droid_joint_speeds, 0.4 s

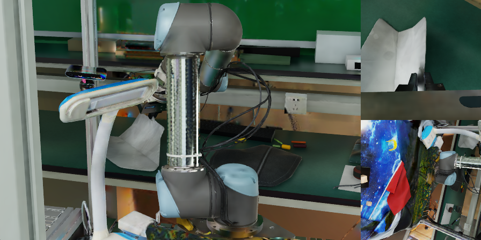R joints 197 -77 111 -160 -77 163, 602 373 127, 49 39 -78, 61 -79 0, 8. Camera -1347 -128 755, 93 19 -30, 20 -98 0

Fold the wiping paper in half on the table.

[0.10, -0.05, 0.00, 0.02, -0.06, 0.08, 1.00]
